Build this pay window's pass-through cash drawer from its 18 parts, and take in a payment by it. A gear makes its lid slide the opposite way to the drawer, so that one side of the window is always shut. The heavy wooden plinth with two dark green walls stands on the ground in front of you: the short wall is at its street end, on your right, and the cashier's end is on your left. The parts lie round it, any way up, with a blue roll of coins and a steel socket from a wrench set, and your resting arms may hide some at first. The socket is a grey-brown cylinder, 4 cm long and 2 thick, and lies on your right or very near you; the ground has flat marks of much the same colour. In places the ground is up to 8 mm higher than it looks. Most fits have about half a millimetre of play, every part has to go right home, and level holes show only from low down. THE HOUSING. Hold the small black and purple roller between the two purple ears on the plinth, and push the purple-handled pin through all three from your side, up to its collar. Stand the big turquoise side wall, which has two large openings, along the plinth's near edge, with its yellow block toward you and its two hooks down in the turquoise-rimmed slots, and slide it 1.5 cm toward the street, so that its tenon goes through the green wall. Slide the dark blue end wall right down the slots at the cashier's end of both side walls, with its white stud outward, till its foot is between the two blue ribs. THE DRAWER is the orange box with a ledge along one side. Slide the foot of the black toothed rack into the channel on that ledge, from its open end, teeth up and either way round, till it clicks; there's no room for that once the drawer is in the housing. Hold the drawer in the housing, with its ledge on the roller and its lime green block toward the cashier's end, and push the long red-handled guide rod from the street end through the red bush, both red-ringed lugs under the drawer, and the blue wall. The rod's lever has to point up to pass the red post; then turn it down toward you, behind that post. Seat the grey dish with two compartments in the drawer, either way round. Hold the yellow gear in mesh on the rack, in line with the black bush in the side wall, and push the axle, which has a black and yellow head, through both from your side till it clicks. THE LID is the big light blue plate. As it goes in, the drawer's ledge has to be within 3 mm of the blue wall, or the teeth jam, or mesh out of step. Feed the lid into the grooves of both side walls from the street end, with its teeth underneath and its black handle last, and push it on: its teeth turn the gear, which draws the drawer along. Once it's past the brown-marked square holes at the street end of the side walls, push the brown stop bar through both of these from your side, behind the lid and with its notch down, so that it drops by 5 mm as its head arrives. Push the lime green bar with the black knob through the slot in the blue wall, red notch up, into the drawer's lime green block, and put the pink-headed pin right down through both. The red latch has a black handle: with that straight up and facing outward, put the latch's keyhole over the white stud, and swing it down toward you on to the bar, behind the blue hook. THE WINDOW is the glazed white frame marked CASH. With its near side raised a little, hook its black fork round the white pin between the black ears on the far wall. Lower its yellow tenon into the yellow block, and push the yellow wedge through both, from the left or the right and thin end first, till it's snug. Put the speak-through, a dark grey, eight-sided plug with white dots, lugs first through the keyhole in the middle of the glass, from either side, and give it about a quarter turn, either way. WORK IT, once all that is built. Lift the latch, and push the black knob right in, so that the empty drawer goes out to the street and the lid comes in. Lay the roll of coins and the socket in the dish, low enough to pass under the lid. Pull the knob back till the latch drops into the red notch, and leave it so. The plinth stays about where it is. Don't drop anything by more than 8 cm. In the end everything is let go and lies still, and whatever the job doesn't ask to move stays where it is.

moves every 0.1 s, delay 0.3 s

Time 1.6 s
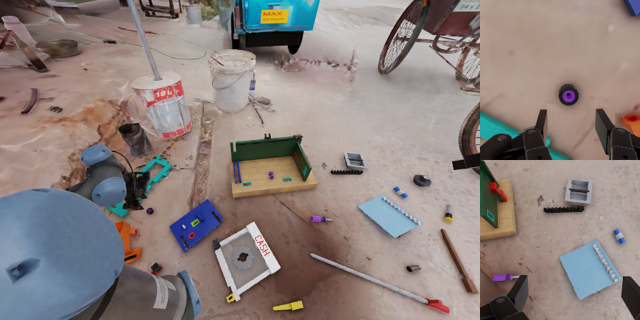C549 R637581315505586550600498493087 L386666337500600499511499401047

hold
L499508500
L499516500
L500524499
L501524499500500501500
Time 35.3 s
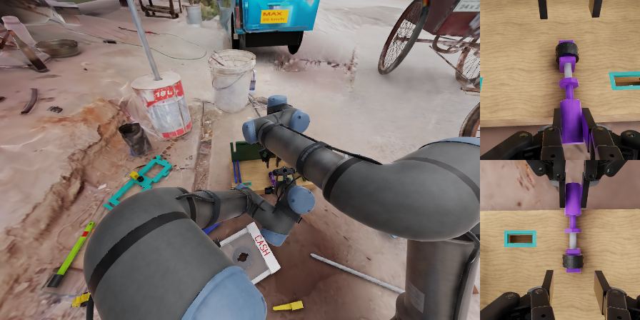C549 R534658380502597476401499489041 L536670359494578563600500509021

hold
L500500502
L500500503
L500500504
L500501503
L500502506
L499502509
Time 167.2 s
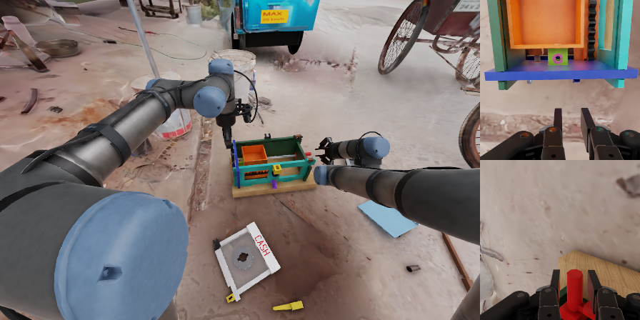C549 R597658404478576562505564424028 L483624382500600498511498401020

R571514512476511496500
R572511505475511496500
R572505492475511496500
R571501485475510497500
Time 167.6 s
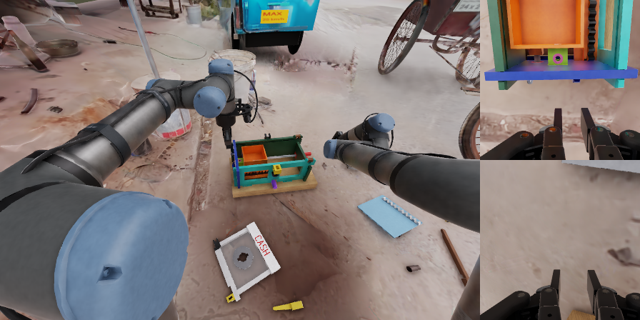C549 R620663414490590542497541409028 L483624382500600498511498401020

R560497478478508498500
R551496477481507498500
R527498484490504499500
R512500494496502499500
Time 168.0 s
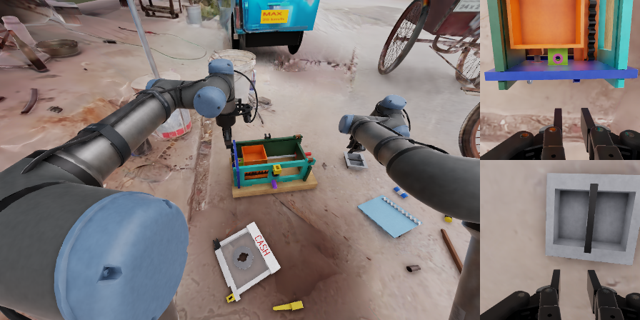C549 R646664412498599512485512402028 L483624382500600498511498401020

R500503499
hold
hold
hold
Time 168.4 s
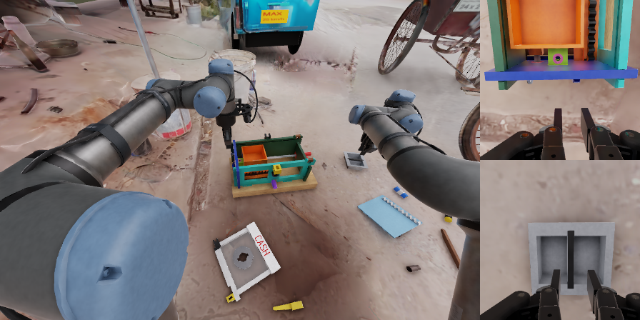C549 R656663407500600500480500402028 L483624382500600498511498401020

R499510500
R499520501
R499528501500499501500
R499530500
R499529500
R500529499
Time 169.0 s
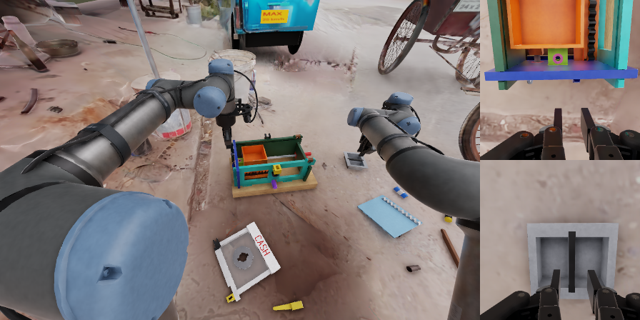C549 R656667407500600500481500402028 L483624382500600498511498401020

R500526499
R500523499
R500517499
R500513499
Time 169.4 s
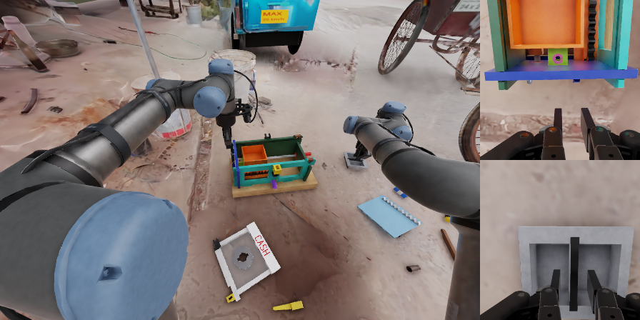C549 R656677407499600500481500402028 L483624382500600498511498401020

R500508499
R500506500
R500504499499500500471
R500503499499500500471
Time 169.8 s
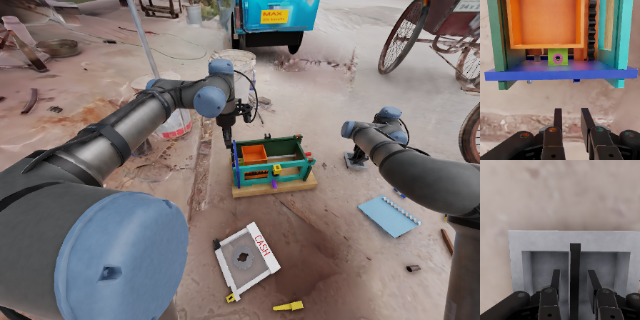C549 R656682407499600500481500402028 L483624382500600498511498401020

R500502500499500500472
R500502500500500500487
R500502500500500500490
R500502499500500500490
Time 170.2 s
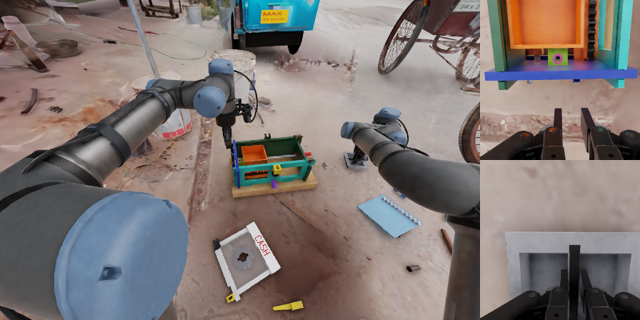C549 R656683407499600499481499402011 L483624382500600498511498401020

R500502499500500500490
hold
hold
hold
